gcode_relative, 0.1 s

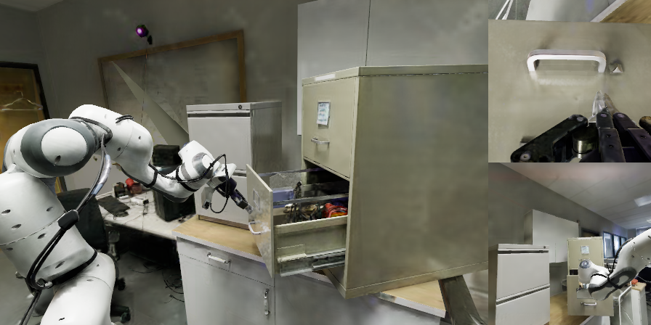R 573 -74 282, 43 -46 -77, 73 69 -1, 1. Camera -183 -552 695, 81 53 -24, 54 -84 -4

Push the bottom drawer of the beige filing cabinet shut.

G91 G1 X1.9 Y-2.1 Z0.0 A0.0 B0.0 C0.0 S0.0
